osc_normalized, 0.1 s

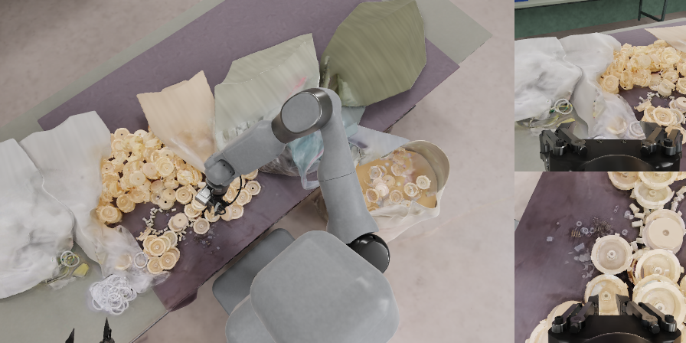R 385 3 19, -10 33 -94, 96 29 0, 22. L 303 449 243, 78 -30 -56, -37 -93 -2, 88. Camera 121 6 1201, 23 -19 -95, -64 -77 0

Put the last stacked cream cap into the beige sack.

[-0.001, 0.002, 0.003, 0.000, 0.000, 0.000, 0.52, 0.000, 0.000, 0.000, 0.000, 0.000, 0.000, -1.00]
